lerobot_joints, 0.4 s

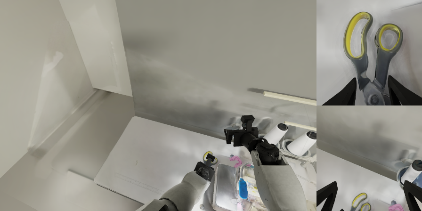R joints 6 -10 -5 108 -6 -42 9, 600 -295 352, 87 7 -50, 8 -100 0, 89. L joints 28 -9 -64 -28 35 6 -9, 570 -214 14, 59 -39 -70, -56 -83 -1, 43. Torso joints -122. Base. Camera 155 60 975, 71 2 -71, 0 -100 -2
{"right_j1.pos": 6.4, "right_j2.pos": -10.1, "right_j3.pos": -5.3, "right_j4.pos": 107.9, "right_j5.pos": -6.1, "right_j6.pos": -41.6, "right_j7.pos": 8.6, "right_grip.pos": 99, "left_j1.pos": 27.9, "left_j2.pos": -9.1, "left_j3.pos": -64.3, "left_j4.pos": -28.1, "left_j5.pos": 34.5, "left_j6.pos": 6.4, "left_j7.pos": -9.1, "left_grip.pos": 47, "t1.pos": -122.2, "forward.pos": 0.0, "left.pos": 0.0, "turn_left.pos": 0.0}

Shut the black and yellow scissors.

{"right_j1.pos": 6.4, "right_j2.pos": -10.1, "right_j3.pos": -5.3, "right_j4.pos": 107.9, "right_j5.pos": -6.1, "right_j6.pos": -41.6, "right_j7.pos": 8.6, "right_grip.pos": 99, "left_j1.pos": 27.9, "left_j2.pos": -8.7, "left_j3.pos": -64.5, "left_j4.pos": -29.0, "left_j5.pos": 34.5, "left_j6.pos": 7.1, "left_j7.pos": -9.0, "left_grip.pos": 42, "t1.pos": -122.2, "forward.pos": -0.1, "left.pos": -0.1, "turn_left.pos": 0.0}
